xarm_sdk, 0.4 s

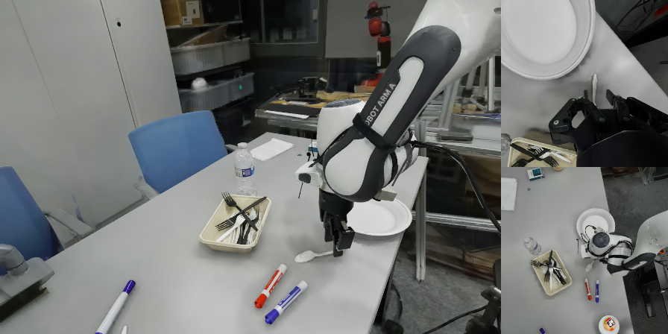R 512 -134 33, -1 -1 -100, -67 74 -1, 50. Camera 353 395 514, 53 -73 -44, -83 -56 -8
arm.set_servo_cartesian([511.7, -133.9, 32.9, -179.7, -0.8, -138.0])
arm.set_gripper_position(479)

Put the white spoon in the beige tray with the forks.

arm.set_servo_cartesian([518.1, -136.3, 12.8, -179.8, -0.4, -138.5])
